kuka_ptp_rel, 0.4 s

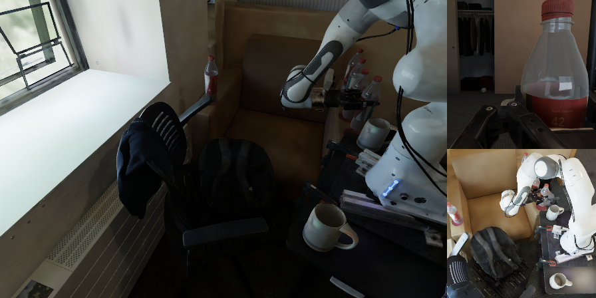R joints -60 63 27 -104 -66 51 -6, 148 -368 98, -95 -24 19, -24 97 1, 63. Camera 119 683 588, 43 -63 -65, -82 -57 1

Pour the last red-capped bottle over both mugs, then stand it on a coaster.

PTP_REL {A1 0.45, A2 2.64, A3 -0.52, A4 1.81, A5 -0.63, A6 0.94, A7 0.84}
GRIP(22.2)
